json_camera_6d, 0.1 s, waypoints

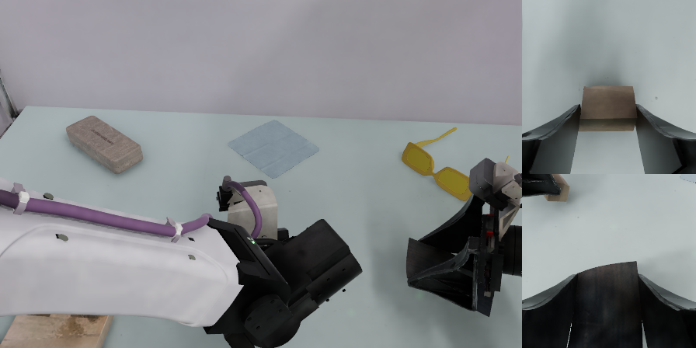R 209 111 583, -89 -5 45, 39 -60 69, 61. L -26 150 591, -19 -6 98, 98 -11 19, 56. Camera 565, 1 -75 -67
{"right": {"position": [0.209, 0.111, 0.583], "rotation": [-0.236, -0.795, -0.559, 0.390, -0.605, 0.695], "gripper": 0.061}, "left": {"position": [-0.026, 0.150, 0.591], "rotation": [-0.096, -0.992, -0.083, 0.976, -0.110, 0.187], "gripper": 0.056}}

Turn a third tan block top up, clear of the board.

{"right": {"position": [0.209, 0.111, 0.583], "rotation": [-0.240, -0.795, -0.558, 0.381, -0.605, 0.699], "gripper": 0.043}, "left": {"position": [-0.002, 0.129, 0.574], "rotation": [-0.063, -0.952, -0.300, 0.991, -0.097, 0.097], "gripper": 0.015}}
